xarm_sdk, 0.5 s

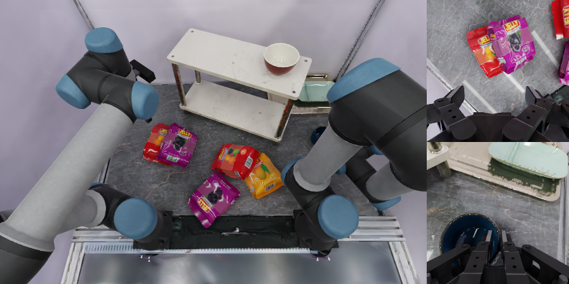R 388 -437 64, 63 10 -77, 30 -95 12, 11. L 328 314 313, 1 1 -100, -65 -76 -1, 85. Camera -160 32 947, 50 4 -86, 0 -100 -5
right.set_servo_cartesian([388.5, -437.3, 63.9, 171.4, -39.0, 22.8])
right.set_gripper_position(107)
left.set_servo_cartesian([327.6, 313.7, 312.6, -179.4, -0.1, -40.5])
left.set_gripper_position(850)

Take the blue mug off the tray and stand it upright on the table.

right.set_servo_cartesian([386.5, -436.0, 61.9, 171.9, -38.9, 22.4])
right.set_gripper_position(0)
